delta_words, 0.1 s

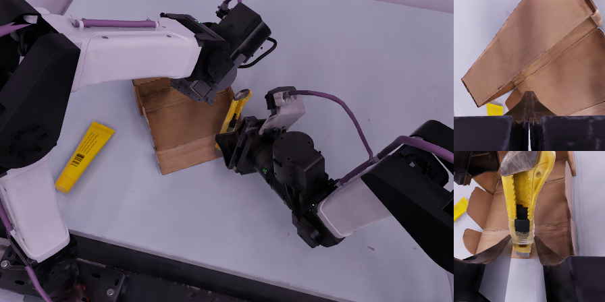R 2 669 429, -52 19 83, 80 44 40, 25. L -76 632 515, -23 72 65, 83 50 -26, 0. Camera 723, 0 86 51, 100 0 0

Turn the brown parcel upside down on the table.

R right 9 down 10 away 3 cw 1 tipright 2 close 25 L left 10 up 7 away 37 tipaway 3 ccw 1 tipleft 1
